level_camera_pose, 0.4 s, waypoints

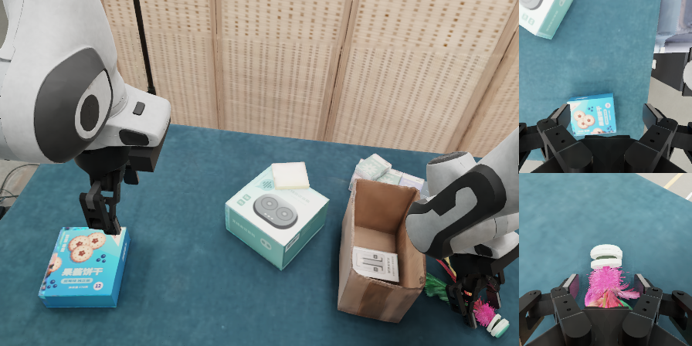R 464 782 376, 34 79 -51, -83 0 -55, 66. L -186 487 393, 0 100 3, -9 3 -100, 85. Camera 803, 2 73 69, 100 -3 0
R616696344534579449417500445066 L453622348500600503491503400085

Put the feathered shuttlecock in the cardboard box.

R616695344534579449417500445066
